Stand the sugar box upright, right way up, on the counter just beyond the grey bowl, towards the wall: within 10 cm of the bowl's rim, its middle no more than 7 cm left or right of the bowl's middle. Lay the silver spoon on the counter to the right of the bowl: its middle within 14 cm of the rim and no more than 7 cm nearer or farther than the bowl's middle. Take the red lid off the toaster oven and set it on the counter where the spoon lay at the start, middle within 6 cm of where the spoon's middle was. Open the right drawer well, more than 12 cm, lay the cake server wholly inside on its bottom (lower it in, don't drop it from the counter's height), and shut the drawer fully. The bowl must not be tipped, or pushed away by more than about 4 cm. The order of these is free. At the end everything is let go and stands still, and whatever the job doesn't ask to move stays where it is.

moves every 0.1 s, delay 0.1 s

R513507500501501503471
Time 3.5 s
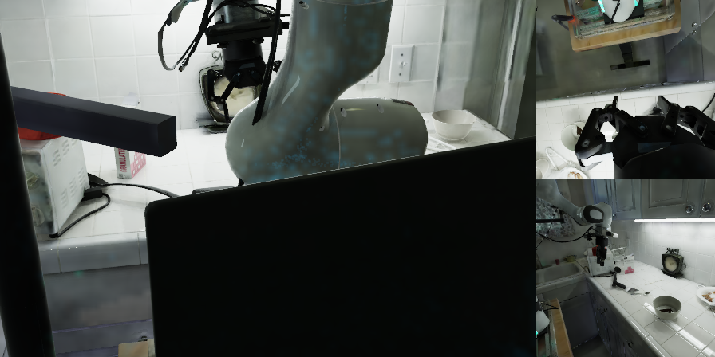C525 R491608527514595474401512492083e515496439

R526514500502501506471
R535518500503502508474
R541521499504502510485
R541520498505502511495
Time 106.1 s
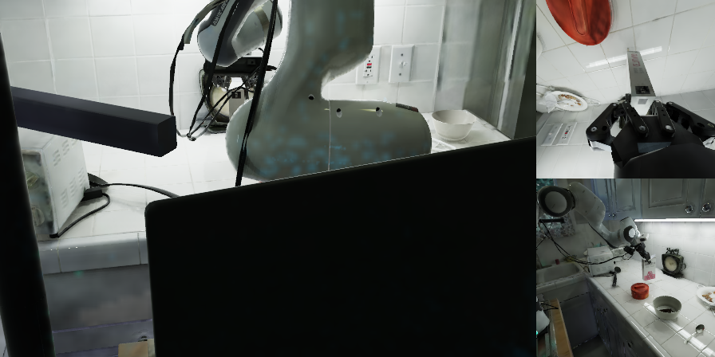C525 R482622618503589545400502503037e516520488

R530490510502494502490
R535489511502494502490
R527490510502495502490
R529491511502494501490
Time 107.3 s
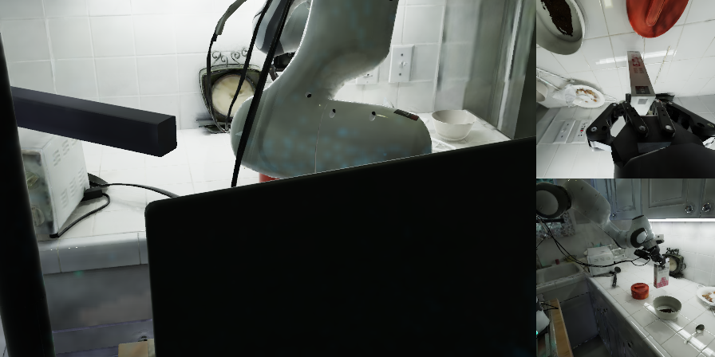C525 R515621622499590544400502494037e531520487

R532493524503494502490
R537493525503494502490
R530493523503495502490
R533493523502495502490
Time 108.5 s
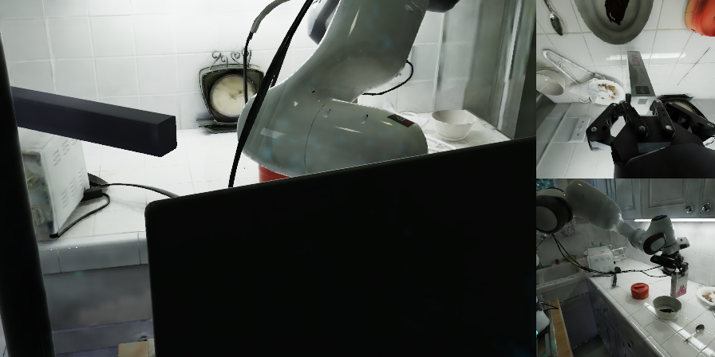C525 R549622630494589545401502483037e547529490

R514510517502497502490
R508512515502497503490
R507511514502498502490
R508507514502498502490
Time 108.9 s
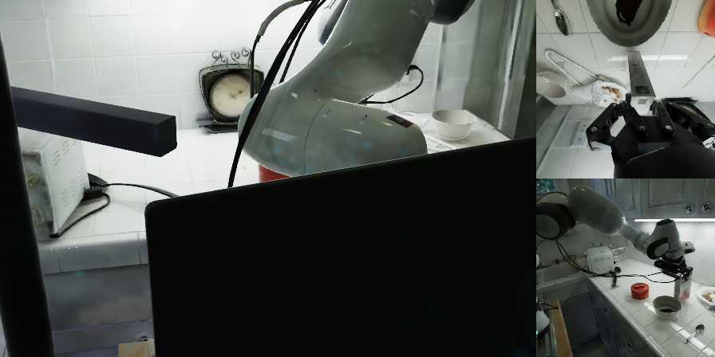C525 R554627631493590544402501482037e550533491

R509503514503499501490
R509501514503499501490
R509500514504499501490
R509501514504499501490
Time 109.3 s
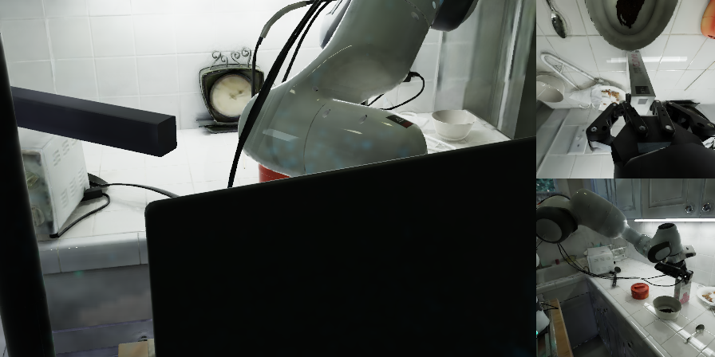C525 R554631631492590543402500481037e551535492

R510501514504499501490
R509499515504499500490
R507499514504499501490
R507499514504499501490
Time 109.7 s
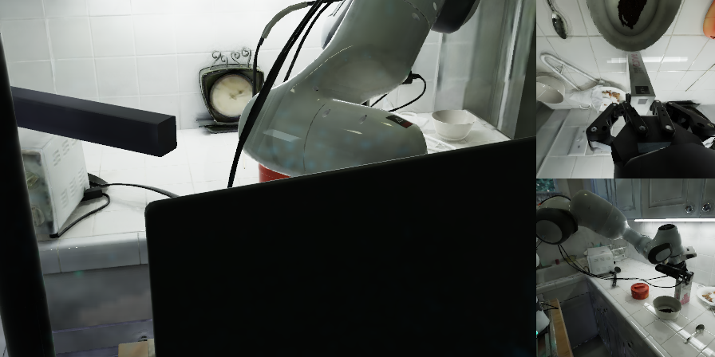C525 R555632631492590543402500481037e552536492

R506499514504499501490
R506499514504499501490
R506499514504499501490
R505499512503499501490
R503499509
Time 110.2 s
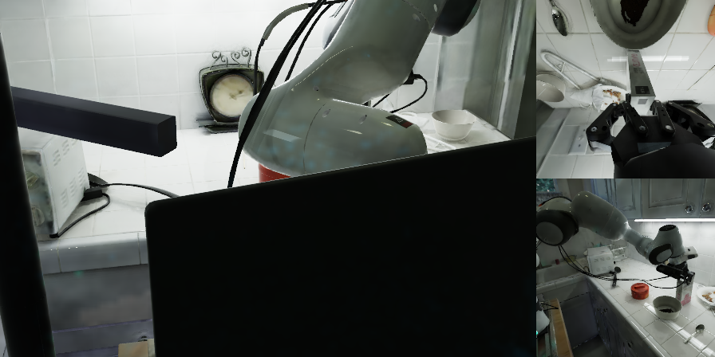C525 R557632632492589544402500481037e552537493

R500498507
R499498505
R499498503
R499498501
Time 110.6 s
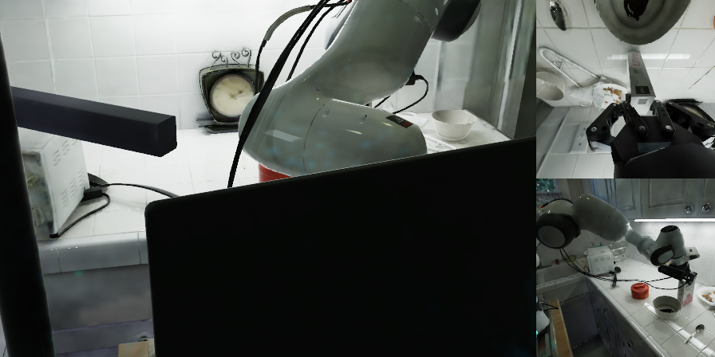C525 R557632634491588546402500480037e553539494

R499498499
R500498498
R500498498
R500498498500500499538
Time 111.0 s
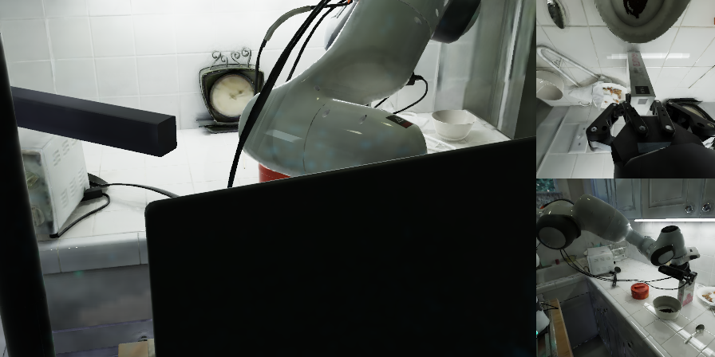C525 R557632635490588546402500480037e553540494

R500498498500500499538
R500498498500500499538
R500499497499500499530
R502484487499500499520
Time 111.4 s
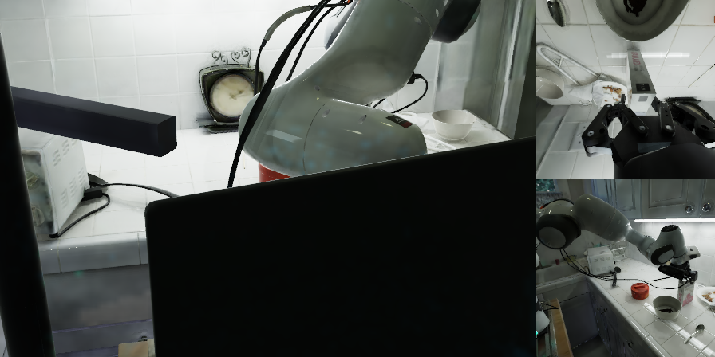C525 R557631635490588547402500480059e553539494

R504468477499500500511
R505451466
R505441457
R502458460496500499500
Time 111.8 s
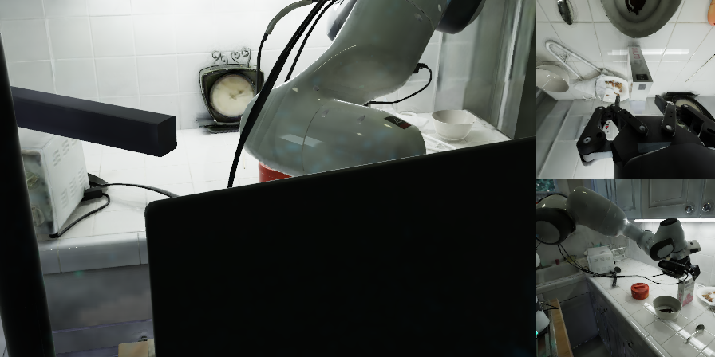C525 R558621633490586549402499480075e553534490

R499478467495500498500
R496498476495499499500
R494508483496499500500
R496511487497500500500
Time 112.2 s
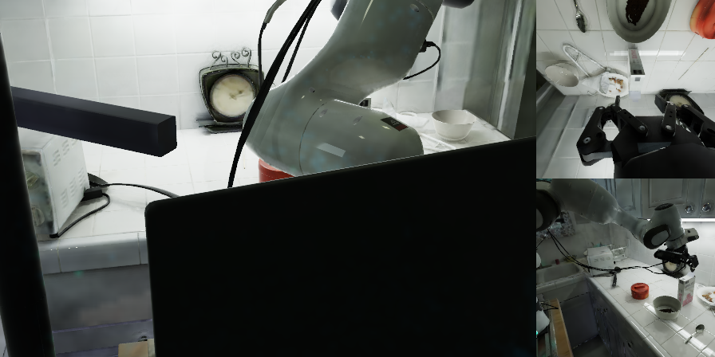C525 R560611627491587548402501480075e552525483

R498508490
R500504492
R501499495
R501497498
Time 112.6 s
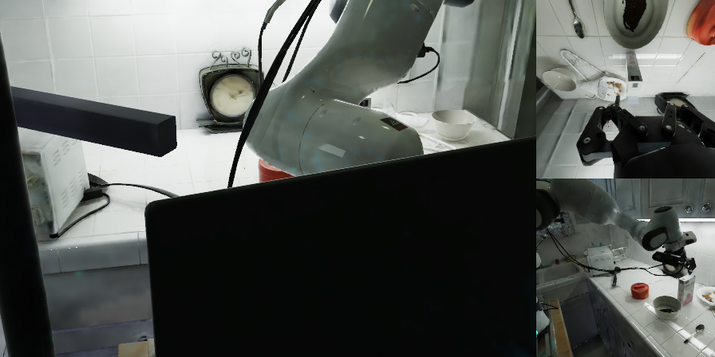C525 R559614625490588546402500480075e552525483

R500497499
hold
hold
hold
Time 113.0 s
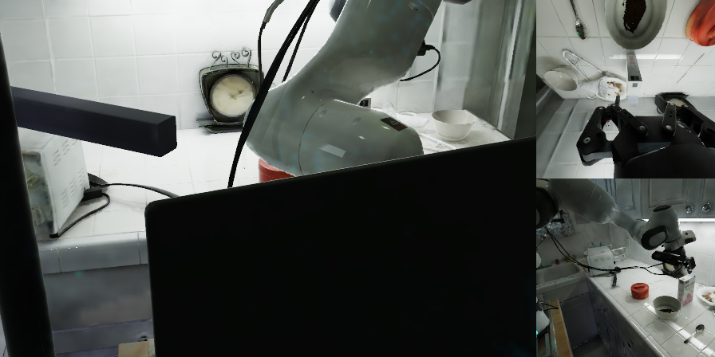C525 R559613624491588546402501480075e552524482

R501502501
R501501502
R500501502
R500501502
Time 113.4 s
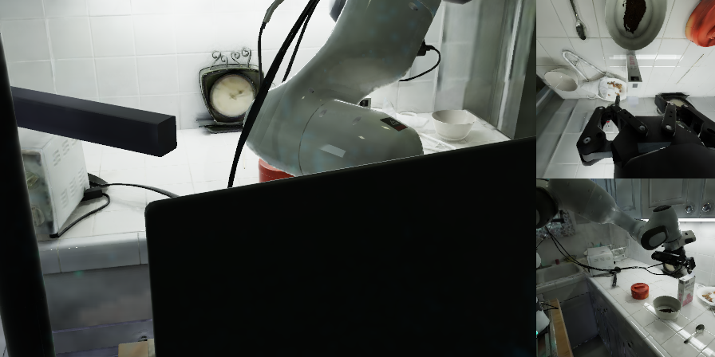C525 R559613624491588546402501480075e552524482

R499501502
R499501502
R499501502
R499501502
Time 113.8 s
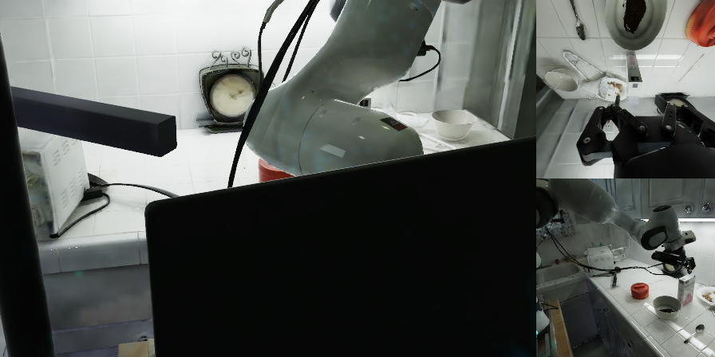C525 R559613624491588546402501480075e552524482

R499501502
R500501502
R500500502
R500500502
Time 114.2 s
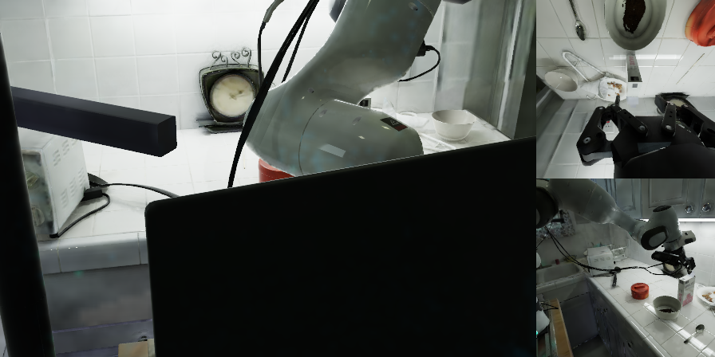C525 R559613624491588546402500480075e552524482

R500500502
R500500502
R501500502
R501500502
done
